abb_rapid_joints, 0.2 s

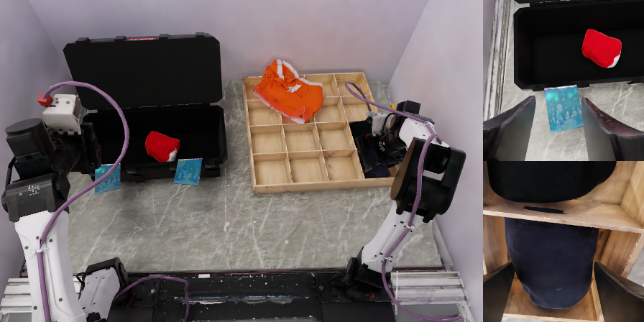R joints -21 110 77 -43 -9 -33, 356 -434 37, 27 6 -96, 22 -98 0, 84. L joints 17 50 65 -46 15 9, 262 344 294, 87 0 -49, -1 -100 -1, 49. Camera -180 16 949, 52 -3 -85, -2 -100 2
T_ROB_R: MoveAbsJ [-21.1,110.4,76.7,-42.9,-9.1,-32.6], vmax, fine, tool0;
T_ROB_R: g_MoveTo 83.7;
T_ROB_L: MoveAbsJ [16.8,49.9,65.4,-45.6,14.7,9.2], vmax, fine, tool0;
T_ROB_L: g_MoveTo 49.5;

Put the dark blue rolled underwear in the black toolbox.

T_ROB_R: MoveAbsJ [-21.0,110.9,76.9,-43.3,-8.8,-32.6], vmax, fine, tool0;
T_ROB_R: g_MoveTo 76.5;
T_ROB_L: g_MoveTo 49.7;
